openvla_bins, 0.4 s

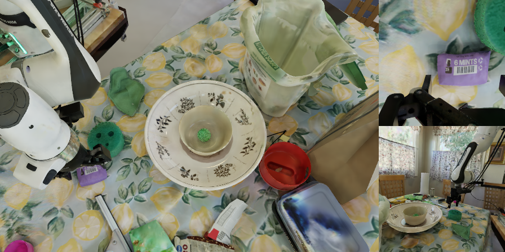R -269 120 684, 0 45 89, 94 -30 15, 88. Camera 702, 0 -45 -89

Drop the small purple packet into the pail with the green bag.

128 128 128 128 128 128 255
